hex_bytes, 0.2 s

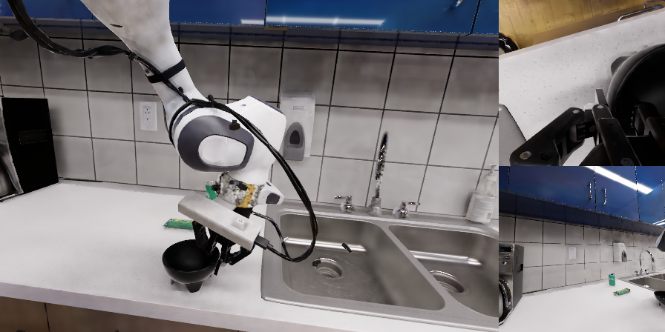R -55 326 445, -25 96 9, -91 -26 32, 23. Camera 382, 2 24 97, 100 -6 0

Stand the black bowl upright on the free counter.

8088018037F3800814FE8
